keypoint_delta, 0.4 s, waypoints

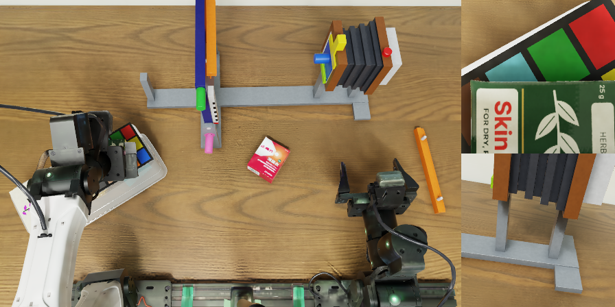R 278 723 222, -1 12 99, 99 -15 3, 95. L -247 759 257, -3 87 49, 100 0 5, 87. Camera 890, 1 94 33, 100 -1 0

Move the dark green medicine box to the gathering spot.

R500500500 L500509504496501499505501500
